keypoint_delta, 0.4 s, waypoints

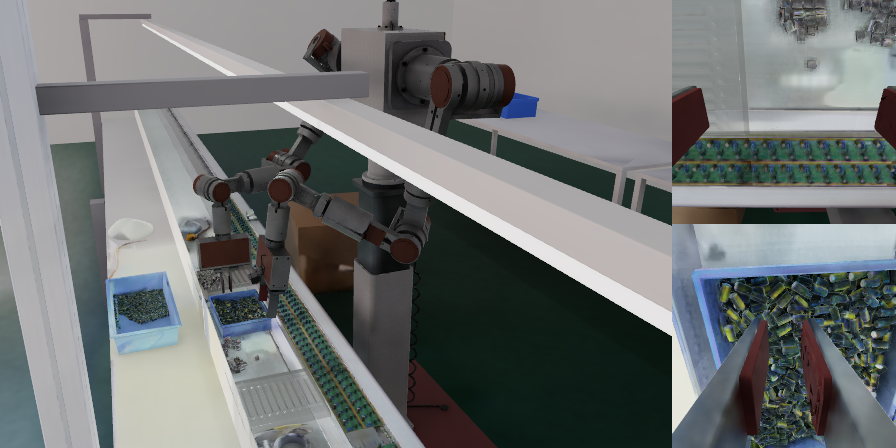R -326 805 1658, 0 100 -1, 94 0 33, 16. L -170 712 1370, -14 99 -5, -34 -1 94, 84. Base. Camera 886, 0 34 94, 100 0 0

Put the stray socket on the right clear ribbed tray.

R448501533511499504487499496 L501500500500500500500501500 B500500500
